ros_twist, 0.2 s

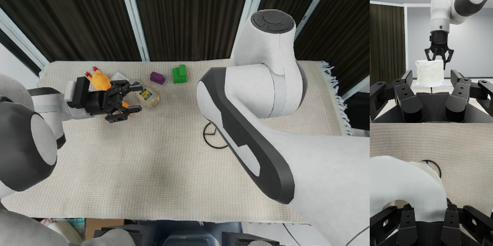R 435 -103 288, 3 2 -100, -99 -10 -4, 31. L 443 178 310, 10 -98 17, -100 -10 1, 62. Camera 123 5 866, 40 4 -91, 7 -100 -2

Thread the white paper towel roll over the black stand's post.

right_twist: {linear: {x: -0.003, y: -0.001, z: 0.000}, angular: {x: 0.01, y: 0.00, z: 0.04}}
right_gripper: {position: 0.062}
left_twist: {linear: {x: 0.000, y: 0.000, z: 0.000}, angular: {x: 0.00, y: 0.00, z: 0.00}}
left_gripper: {position: 0.062}
